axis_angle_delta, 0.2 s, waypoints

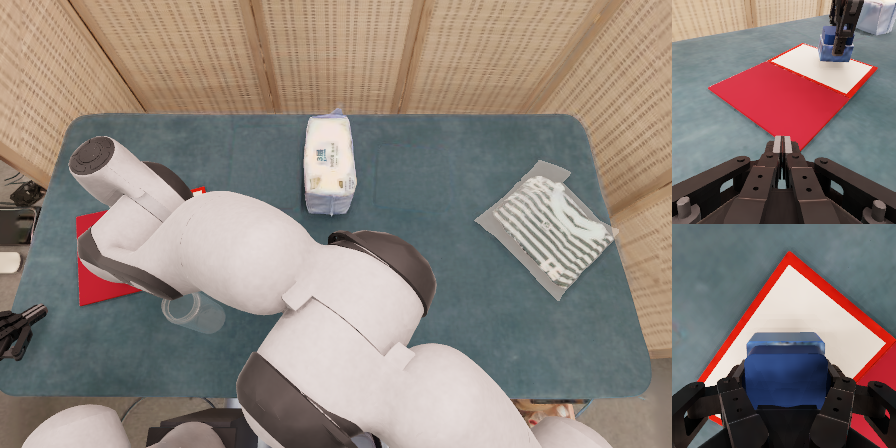R 452 322 58, 0 0 -100, -80 60 0, 60. L 274 576 71, 72 -48 -50, -56 -83 -1, 1. Camera 157 -23 868, 36 -1 -93, 0 -100 1

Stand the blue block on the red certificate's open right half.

right position: 0.4 0.8 -1.8; rotation: -0.31 0.81 0.49 0.4; gripper: 2.0
left position: 0.1 0.1 0.0; rotation: -0.91 -0.23 -0.34 0.6; gripper: 0.0
